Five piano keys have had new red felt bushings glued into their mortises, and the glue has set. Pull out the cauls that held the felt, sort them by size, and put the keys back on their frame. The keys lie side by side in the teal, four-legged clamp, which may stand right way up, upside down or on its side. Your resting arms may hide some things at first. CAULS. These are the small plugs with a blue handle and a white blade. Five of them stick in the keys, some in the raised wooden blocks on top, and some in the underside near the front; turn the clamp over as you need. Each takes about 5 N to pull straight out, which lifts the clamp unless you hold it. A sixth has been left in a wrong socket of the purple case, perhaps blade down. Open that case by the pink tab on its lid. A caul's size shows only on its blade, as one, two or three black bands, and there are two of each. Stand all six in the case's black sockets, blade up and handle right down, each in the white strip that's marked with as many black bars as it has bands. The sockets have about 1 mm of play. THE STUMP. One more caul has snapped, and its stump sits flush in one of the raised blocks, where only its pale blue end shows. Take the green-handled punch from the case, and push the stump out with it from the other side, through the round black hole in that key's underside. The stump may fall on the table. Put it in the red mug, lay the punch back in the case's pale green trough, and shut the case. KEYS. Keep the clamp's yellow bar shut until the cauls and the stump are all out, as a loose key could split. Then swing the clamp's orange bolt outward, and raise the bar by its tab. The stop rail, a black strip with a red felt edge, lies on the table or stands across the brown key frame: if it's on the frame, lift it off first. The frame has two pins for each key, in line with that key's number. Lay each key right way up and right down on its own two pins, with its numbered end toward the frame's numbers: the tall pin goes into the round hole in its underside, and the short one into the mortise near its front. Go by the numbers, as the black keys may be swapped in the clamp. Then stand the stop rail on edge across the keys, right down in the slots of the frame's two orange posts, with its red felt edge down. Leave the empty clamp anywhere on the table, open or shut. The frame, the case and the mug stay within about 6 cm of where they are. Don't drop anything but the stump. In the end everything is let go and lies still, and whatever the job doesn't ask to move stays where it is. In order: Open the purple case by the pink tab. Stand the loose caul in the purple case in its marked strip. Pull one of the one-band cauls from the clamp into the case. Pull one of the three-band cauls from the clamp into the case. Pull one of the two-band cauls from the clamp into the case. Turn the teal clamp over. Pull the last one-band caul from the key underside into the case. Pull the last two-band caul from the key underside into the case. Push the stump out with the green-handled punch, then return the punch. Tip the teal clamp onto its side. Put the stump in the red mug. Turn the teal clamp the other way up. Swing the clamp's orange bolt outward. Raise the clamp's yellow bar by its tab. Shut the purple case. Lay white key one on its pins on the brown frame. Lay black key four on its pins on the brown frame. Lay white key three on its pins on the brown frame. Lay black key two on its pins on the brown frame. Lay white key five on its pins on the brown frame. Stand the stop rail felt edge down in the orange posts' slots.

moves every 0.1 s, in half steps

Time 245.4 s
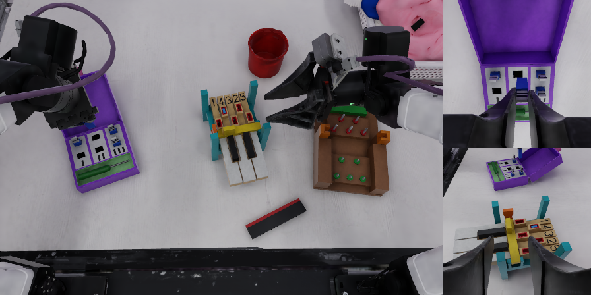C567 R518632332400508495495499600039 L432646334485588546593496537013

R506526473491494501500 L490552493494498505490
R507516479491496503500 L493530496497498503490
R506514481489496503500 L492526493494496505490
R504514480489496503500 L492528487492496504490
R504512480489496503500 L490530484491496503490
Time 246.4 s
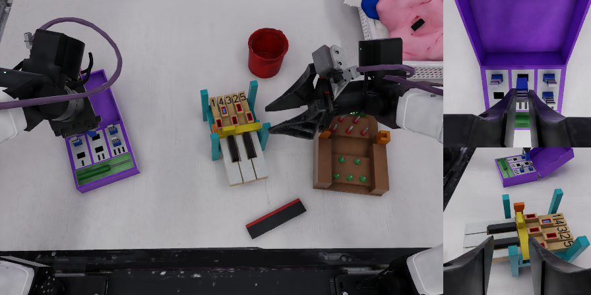C567 R519636327401508492492504600039 L431653333483588543593500537013

R499496504
R498494506
R498492506
R500492508
R498492506
R498494506
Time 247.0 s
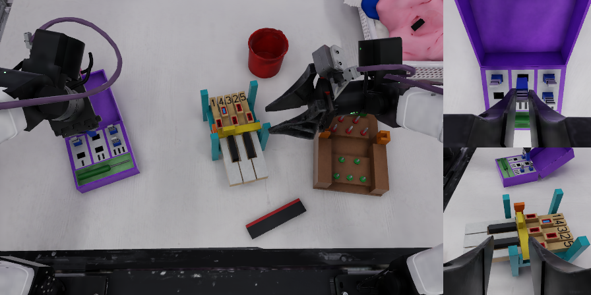C567 R519636328401508492492503600039 L431653333483588543593500537013

R499496504
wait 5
R499514502502502501500 L502506501498500499490
R497530501504502499500 L504514501496502501490
R498530499 L504520501
R499534491 L502524501493500502490
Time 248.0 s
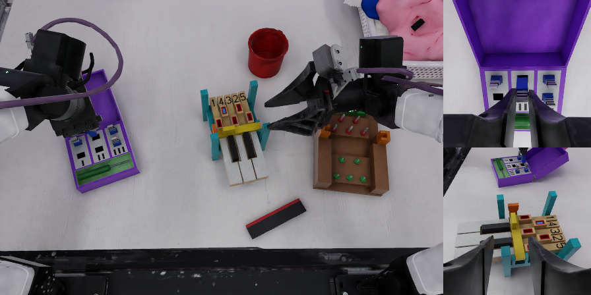C567 R518636330401507492492498600039 L431654333483589543593500537013

R495542488494502498500 L500524500493500502490
R492550487494502498500 L501522503493500502490
R490554486492502498500 L501516503
R488550490492502498500 L499516502
R488540492 L499516502
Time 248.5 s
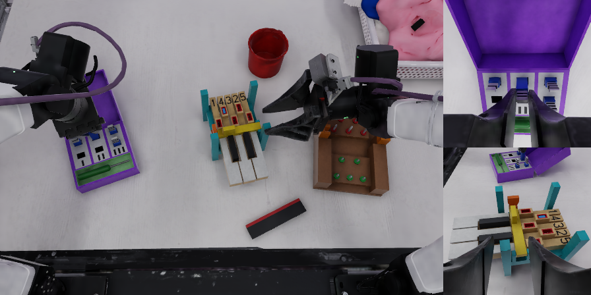C567 R518641330400507493493499600039 L432656333483590541593501537013

R488538490 L499520502
R489538488495502496500 L499522502500500500490
R492534487495502496500 L497520501
R493528487495502496500 L499516502
R495524488495502496500 L499518502
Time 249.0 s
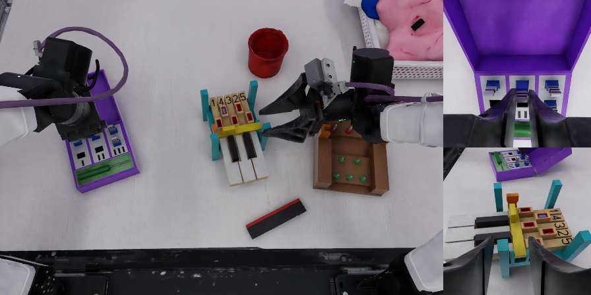C567 R517644330400506493492497600039 L432659333483590541593501537013

R496524486493502496500 L499520502
R496524486491502495500 L499518502
R497526484491502495500 L499512502
R498524487491502495500 L501508503
R498516493495502496500 L502506501
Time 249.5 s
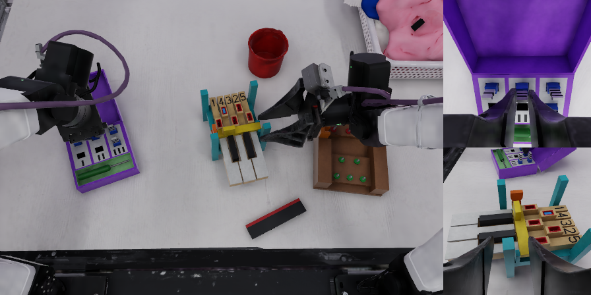C567 R516646328401507492492500600039 L432661333483590541593501537013

R500508500 L502506501
L499506502
L499506502
hold
hold
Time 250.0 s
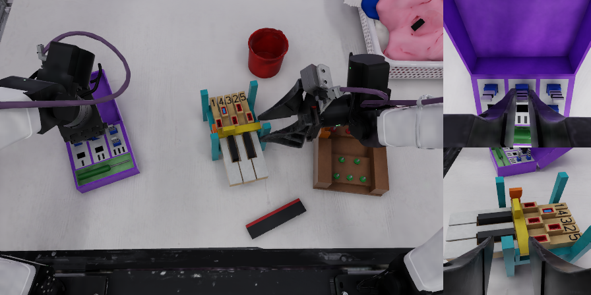C567 R516647328401507493493500600039 L432661333483590540593501537013

hold
hold
R501500498498500499461
R501500498498500499461
R501500498500500500474
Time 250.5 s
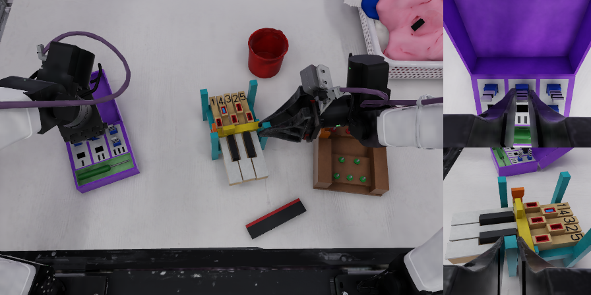C567 R516647328401507493493501600013 L432661333483590540593501537013

R500498500500502500488
R500498500500502500488
R500498500500502500488
R498476499500504487490
R496454499499506477490
